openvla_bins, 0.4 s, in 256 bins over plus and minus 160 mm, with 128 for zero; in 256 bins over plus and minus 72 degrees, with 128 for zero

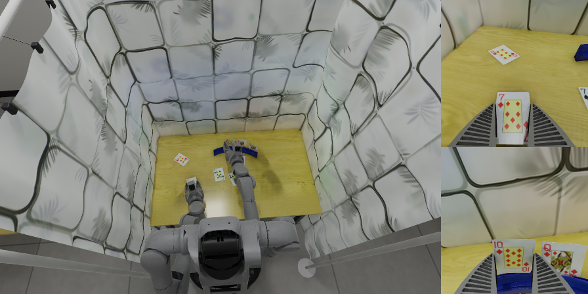R 61 -21 1564, -14 -50 85, 99 1 17, 60. L -170 224 1496, -19 -29 94, 96 -25 12, 53. Camera 1447, -3 -49 -87

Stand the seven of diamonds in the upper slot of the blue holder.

128 129 132 128 128 128 105 128 128 128 128 128 128 98
